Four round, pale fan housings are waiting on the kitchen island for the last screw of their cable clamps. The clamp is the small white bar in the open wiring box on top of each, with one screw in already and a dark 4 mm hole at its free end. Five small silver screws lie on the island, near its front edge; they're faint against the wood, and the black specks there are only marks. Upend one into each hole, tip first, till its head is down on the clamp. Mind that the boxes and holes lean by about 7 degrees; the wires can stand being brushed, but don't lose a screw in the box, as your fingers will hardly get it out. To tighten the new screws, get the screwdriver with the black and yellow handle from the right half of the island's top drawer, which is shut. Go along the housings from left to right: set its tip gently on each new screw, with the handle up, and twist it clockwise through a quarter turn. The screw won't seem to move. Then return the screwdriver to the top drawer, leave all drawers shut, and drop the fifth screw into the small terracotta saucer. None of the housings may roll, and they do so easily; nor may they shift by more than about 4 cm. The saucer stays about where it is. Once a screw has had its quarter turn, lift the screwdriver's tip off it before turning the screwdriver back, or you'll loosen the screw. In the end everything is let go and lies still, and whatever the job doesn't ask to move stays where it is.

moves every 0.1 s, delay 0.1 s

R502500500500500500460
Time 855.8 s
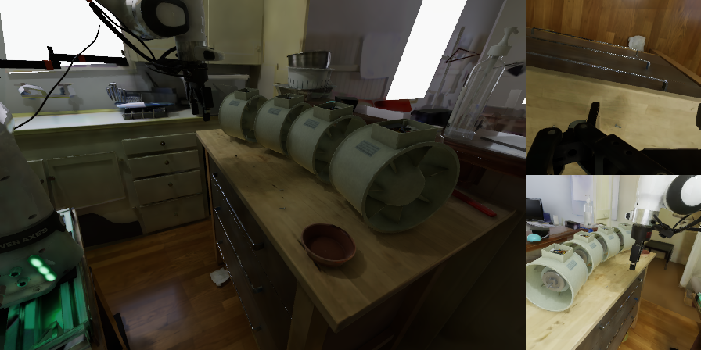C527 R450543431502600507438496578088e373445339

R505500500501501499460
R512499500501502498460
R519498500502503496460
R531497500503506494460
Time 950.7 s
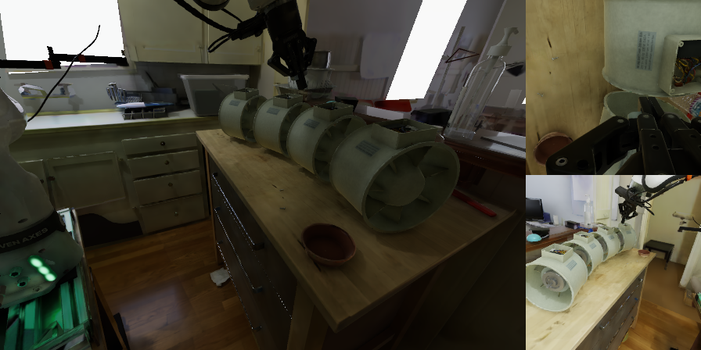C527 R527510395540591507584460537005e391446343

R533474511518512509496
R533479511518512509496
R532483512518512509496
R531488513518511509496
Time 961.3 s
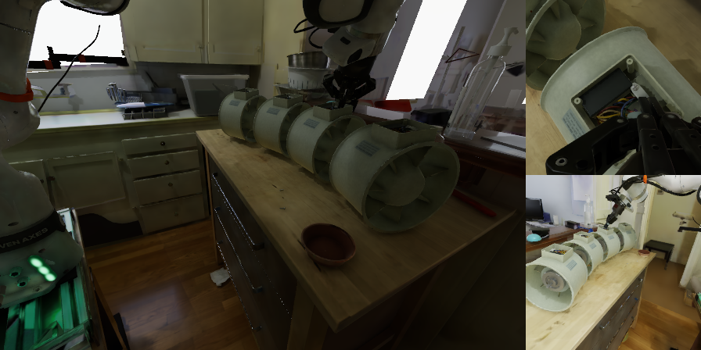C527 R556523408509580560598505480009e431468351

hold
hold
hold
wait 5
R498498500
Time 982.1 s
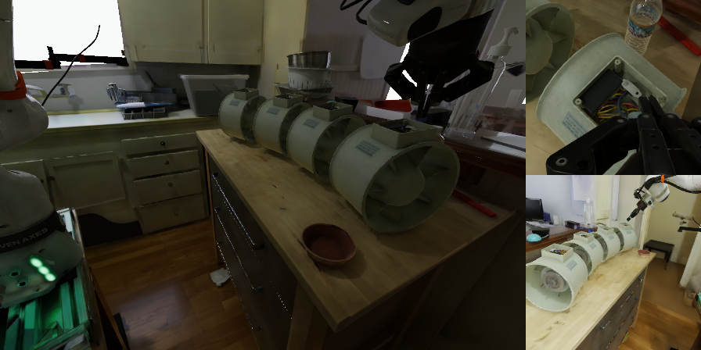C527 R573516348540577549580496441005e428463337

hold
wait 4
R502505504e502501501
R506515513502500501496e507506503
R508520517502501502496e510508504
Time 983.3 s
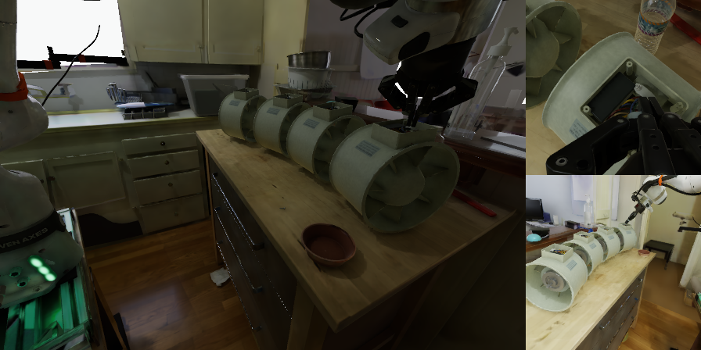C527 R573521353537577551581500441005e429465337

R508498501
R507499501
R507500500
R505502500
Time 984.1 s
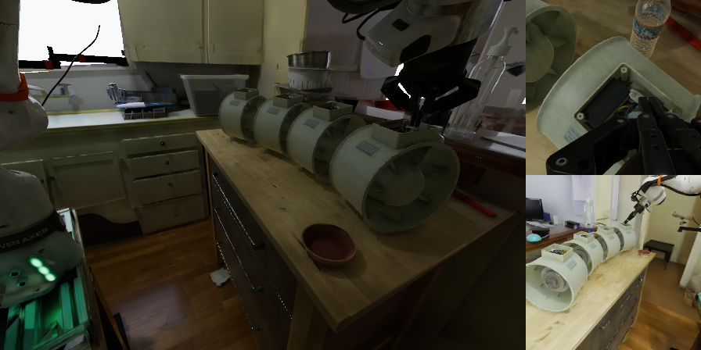C527 R575521353539577551580499440005e430465338

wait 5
R499501500
R499502500
R499503500
R499504501
R499504501
R498504501
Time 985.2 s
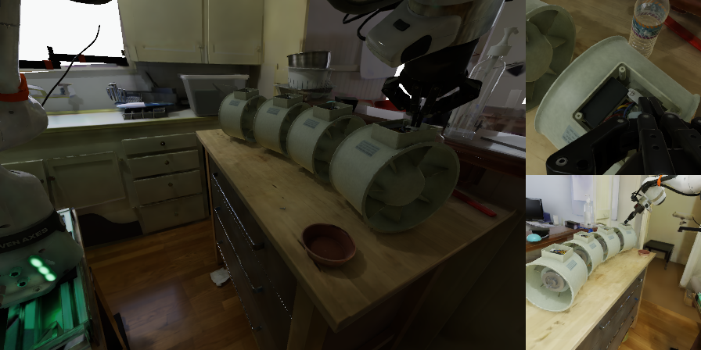C527 R575521353539577551580499440005e430465338

R498504501
R498504501
R498504500
R497504500
R497504500
R497504501
R497505501
R496505501
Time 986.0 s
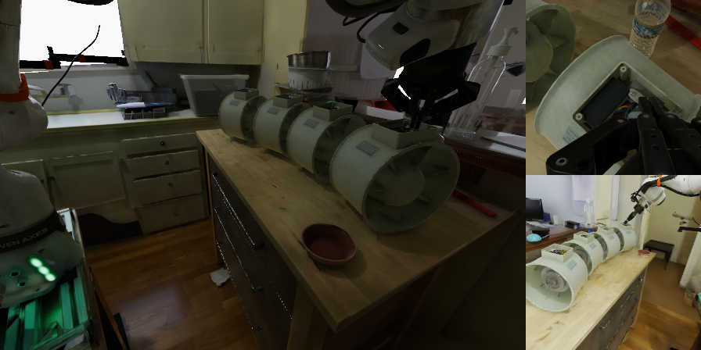C527 R575522353539577551580499440005e431466338

R496505501
R495505501501499501496
R495505500502499502496
R495505500503499505496
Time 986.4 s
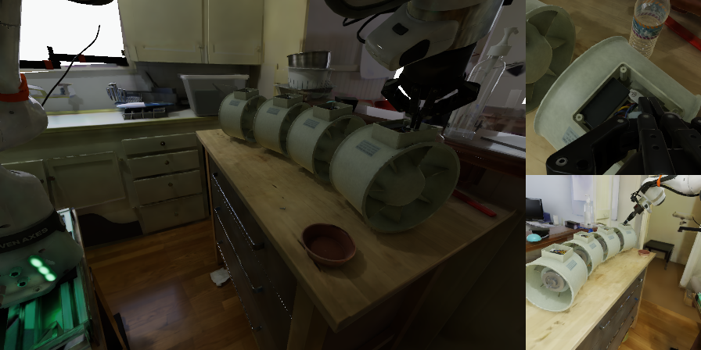C527 R575522353540576551580499439005e431466338

R496504499505498508496
R496504499507498511496
R499504498509497514496
R502504496509497514496
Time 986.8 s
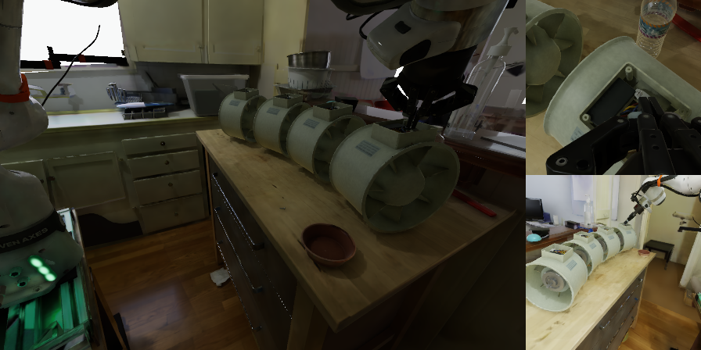C527 R574522354535576555580507440005e432467337

R504504496509498514496
R505504496506498510496
R505504496504499507496
R504504497502499504496
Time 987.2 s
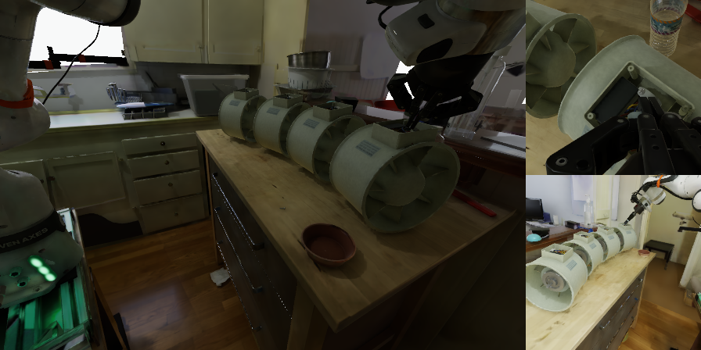C527 R574522354526575561579520442005e438473335

R502504497501499503496
R500504496501499503496
R499504496501499503496
R499504496
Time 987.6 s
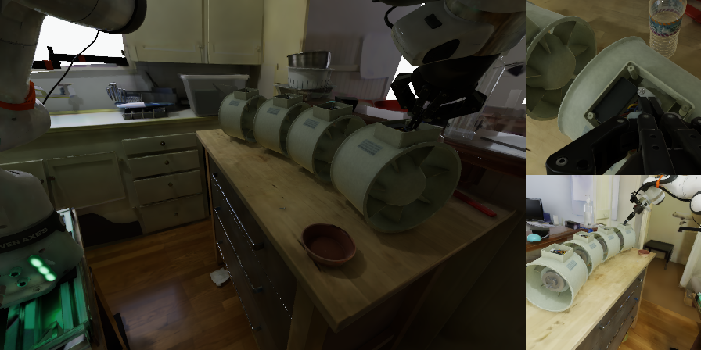C527 R575522354525575562579522442005e440475334

R499504496
R500504497
R500502499
R500496502
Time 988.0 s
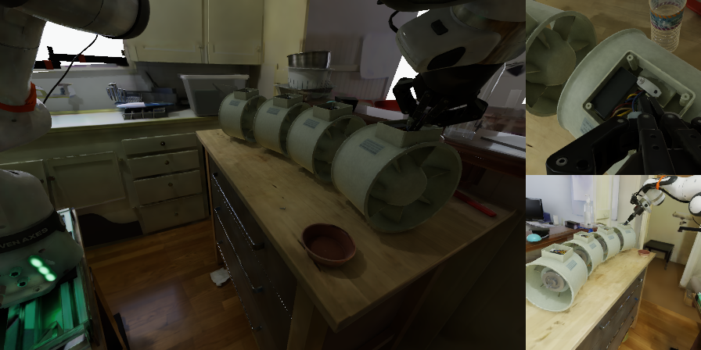C527 R574524353523575562579524443005e441477332

R499492502
R499492501
R498494501
R498497501
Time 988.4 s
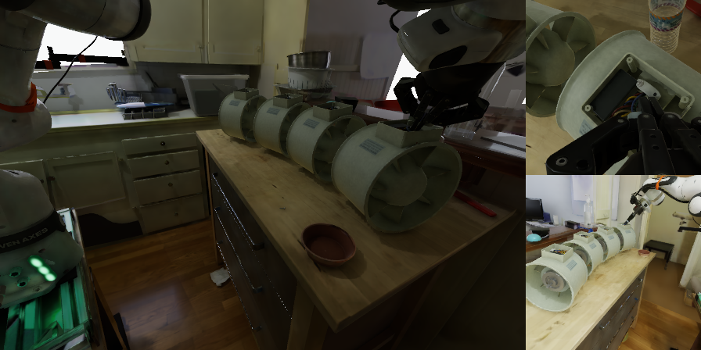C527 R575524353523575562579523443005e441478332

R497498501
R497499501
R497499501
R497500501
R497500501
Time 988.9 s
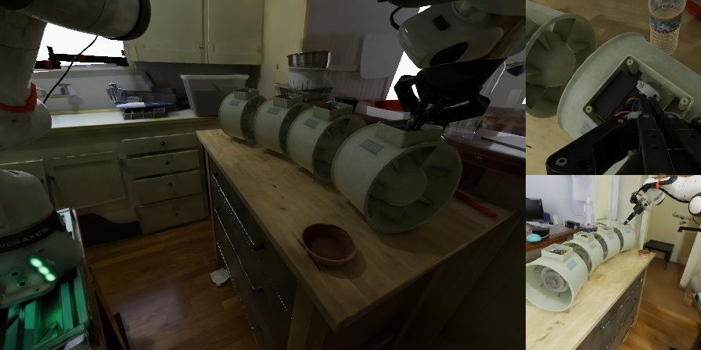C527 R575523353523575562579523443005e441477332

R498501500
R498502500
R498502501
hold
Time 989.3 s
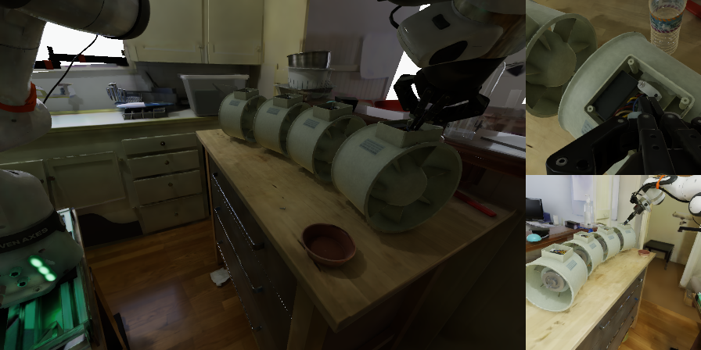C527 R575523353523575562579523443005e441477332

hold
hold
hold
R502500499
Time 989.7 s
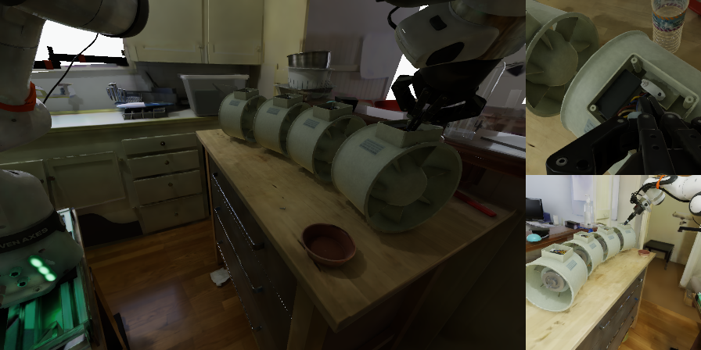C527 R574523353522575562579524443005e441477333

R502500499
R502500499
R502498499
R502496499
R502492499
R502488499
R505489499495500495496
R507491500491501491496
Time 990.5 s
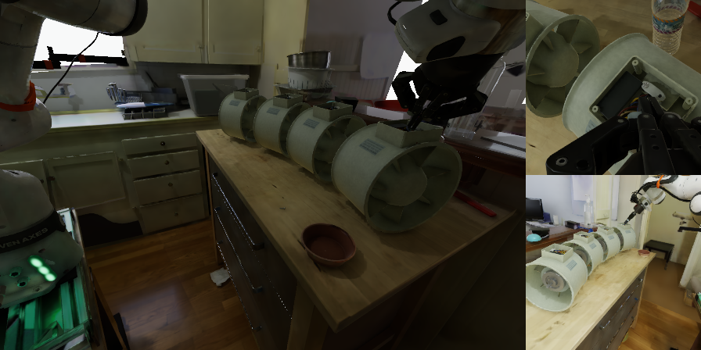C527 R574521353523575562579523443005e440476333

R510495502488501487496
R508500504487501486496
R502503502490500490496
R498505499494500494496
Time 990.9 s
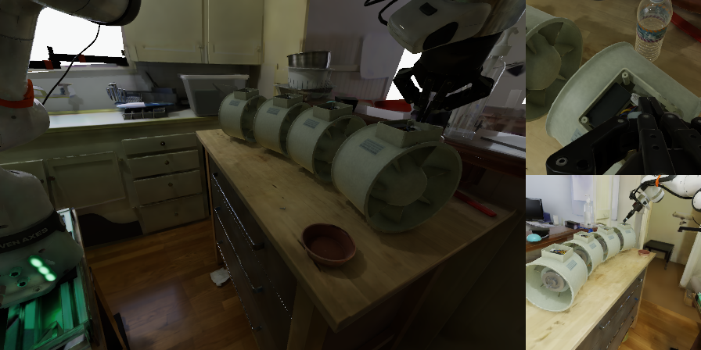C527 R578519354533578553580508440005e437472336

R497504496497500497496
R498503493
R499502494
R501501496
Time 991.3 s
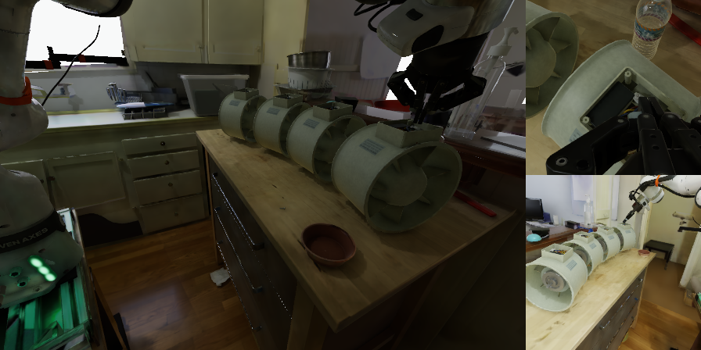C527 R577520354535579551580503440005e434469338

hold
hold
hold
hold
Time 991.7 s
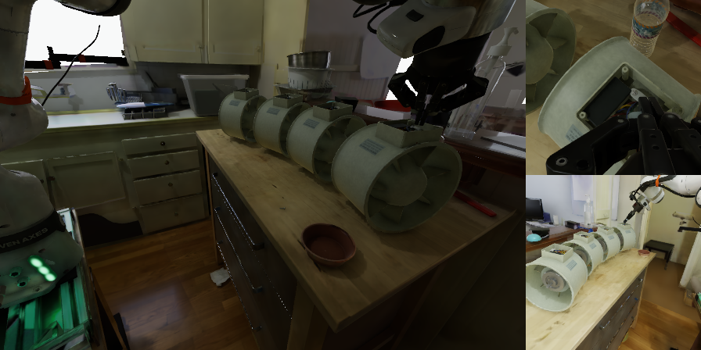C527 R577520354536579550580502440005e434469338

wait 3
R500500500
R500501500
R500502501
R500503501
R500503501
R500503501
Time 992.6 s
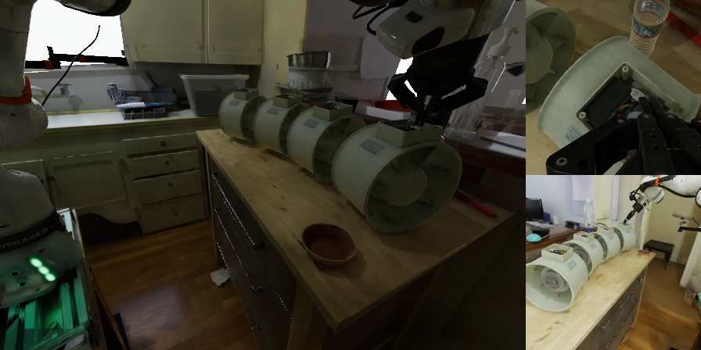C527 R577521354536579550580502440005e434469338

R500503501
R500502501
hold
hold
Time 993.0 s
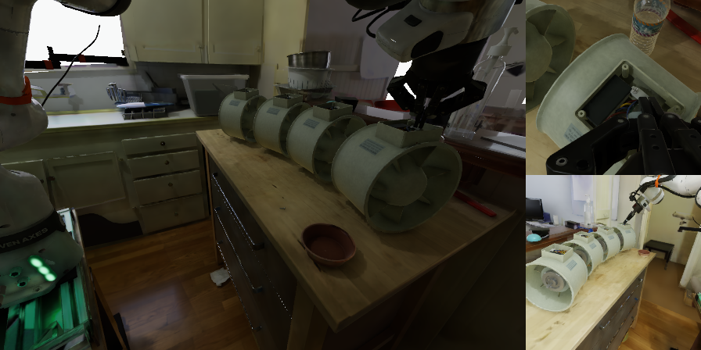C527 R577522353536579550580502440005e434469338

hold
hold
hold
R500500501
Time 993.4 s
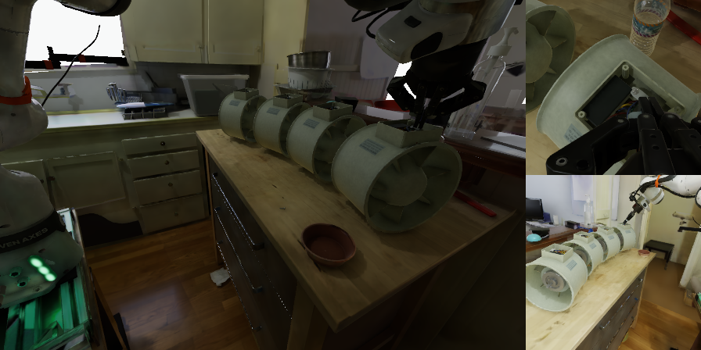C527 R577522354536579550580502440005e434469338

R500501501
hold
R501502501
hold
R501502500
R501502500
R501503500
R501503500
R501503500
R500503500
R500503500
R500503500
R500503500
hold
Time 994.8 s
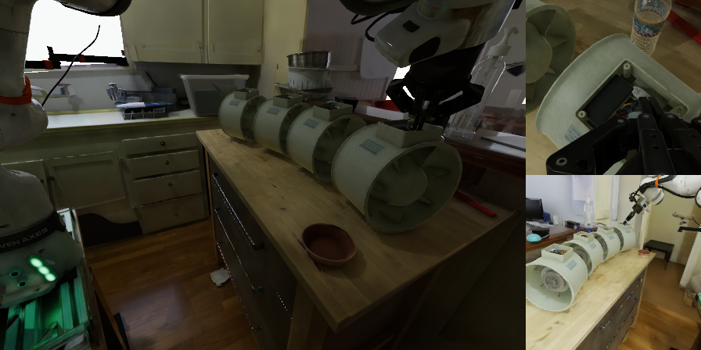C527 R577523354536579550580502440005e434469338

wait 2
R501500500501499501496
R501500500501499502496
R501500500503499505496
R501500499505499508496
R501500499508499511496
R503500499509499512496
